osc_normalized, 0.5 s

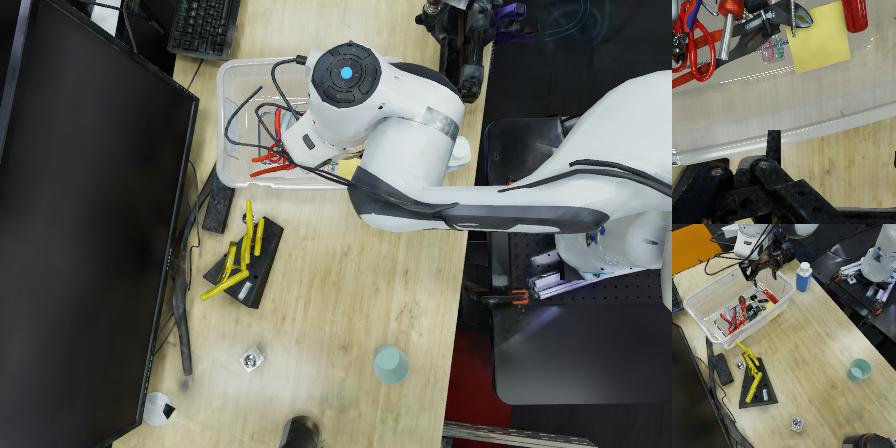R 528 -160 257, 0 2 -100, -96 26 1, 68. Camera 544 3 1029, 0 -5 -100, -100 2 -1

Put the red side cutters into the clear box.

[-0.019, 0.011, 0.024, 0.000, 0.000, 0.000, -0.56]
